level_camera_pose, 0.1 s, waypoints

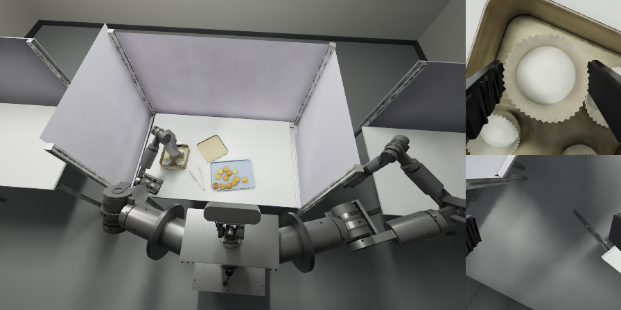R 635 1057 392, 0 100 1, 81 -1 58, 96. L -366 1359 737, 29 95 8, 28 -1 -96, 57. Camera 1428, 1 89 46, 100 -1 0
R659764348500600501581499558096 L409840434529595508528499404057

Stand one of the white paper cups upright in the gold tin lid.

L408837434529595508529500404054
